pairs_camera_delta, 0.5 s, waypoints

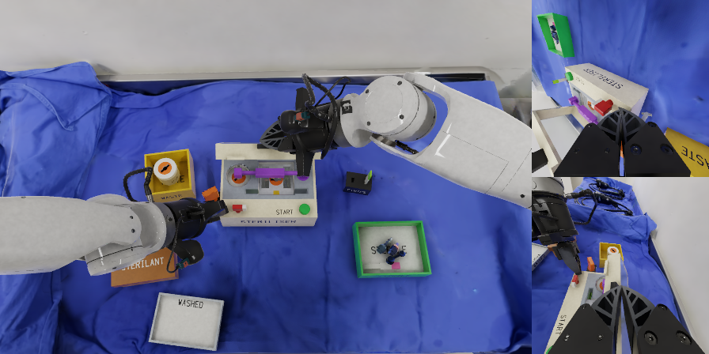R 4 -67 710, -74 9 66, 0 -99 14, 0. L -87 67 775, 53 -6 85, -78 35 52, 0. Camera 825, 0 -37 -93

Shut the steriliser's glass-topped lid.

R: position x=-1 y=+34 z=+2 rotation rx=+2.6 ry=-0.2 rz=-0.6 | L: position x=-2 y=+2 z=+2 rotation rx=-0.3 ry=-0.4 rz=+0.3
